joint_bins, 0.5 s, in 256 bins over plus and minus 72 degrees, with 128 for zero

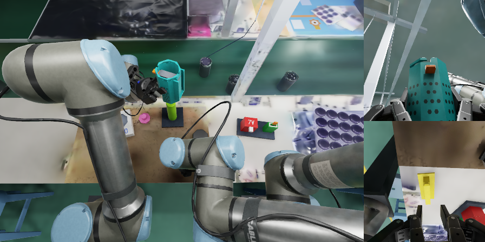R joints -8 -81 -134 -91 81 -11, 197 -148 92, 8 -58 -81, 99 12 2, 34. L joints -84 -134 -94 -194 52 231, 400 49 327, -30 -63 71, -91 40 -3, 69. Camera 72 7 749, 41 1 -91, 0 -100 -1

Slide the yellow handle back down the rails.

130 122 124 134 127 127 99 128 128 128 128 128 128 84
